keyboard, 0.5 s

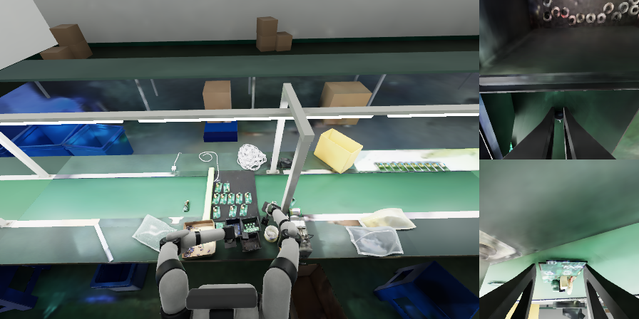R 205 1204 685, 22 87 43, -88 -1 47, 50. L -72 1201 448, 1 100 0, 14 0 -99, 9. Camera 1213, -1 71 70, 100 1 0

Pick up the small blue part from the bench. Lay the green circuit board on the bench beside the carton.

R> d4 r1 w4 e1 L> w1 x7
